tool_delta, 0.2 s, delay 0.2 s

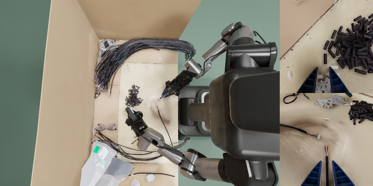R 185 1065 88, -60 58 -55, -68 0 73, 17. L -55 1063 -26, -40 74 54, 80 0 60, 17. Camera 1096, 1 100 10, 100 -1 0

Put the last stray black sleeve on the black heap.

R500500500500500500499 L502501503500500500498
